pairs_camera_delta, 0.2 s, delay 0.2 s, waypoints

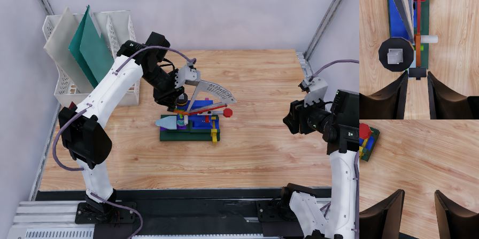R 352 -7 802, -26 -36 90, 93 -33 14, 40. L -19 -58 856, 60 43 67, -1 84 -54, 22. Camera 920, -1 -53 -85

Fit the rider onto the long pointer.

R: position x=+0 y=+1 z=+1 rotation rx=-0.3 ry=-0.4 rz=-0.5 grip=+1 | L: position x=-3 y=+4 z=+8 rotation rx=+0.3 ry=+0.2 rz=-0.1 grip=-22
